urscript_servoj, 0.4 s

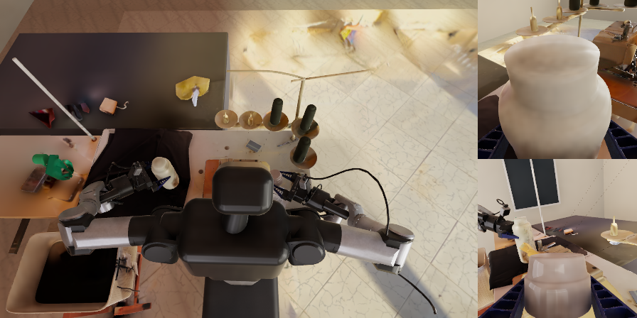R joints 24 -83 18 -123 -15 -46 -54, 265 -154 268, 47 88 7, 88 -46 -11, 63. L joints 18 90 -19 -88 13 -61 45, 327 343 204, 57 -79 -23, -81 -58 -1, 90. Camera -168 -32 1278, 46 2 -89, 2 -100 -2
servoj([0.4136, -1.4557, 0.3077, -2.1528, -0.2658, -0.8081, -0.9383]) # right
rq_move(99) # right
servoj([0.3211, 1.5701, -0.3269, -1.5354, 0.2254, -1.0642, 0.7810]) # left
rq_move(34) # left

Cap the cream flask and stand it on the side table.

servoj([0.3569, -1.4339, 0.3255, -2.1893, -0.2527, -0.7805, -0.9222]) # right
rq_move(199) # right
servoj([0.2154, 1.5520, -0.3751, -1.5099, 0.1518, -1.0920, 0.7211]) # left
rq_move(135) # left
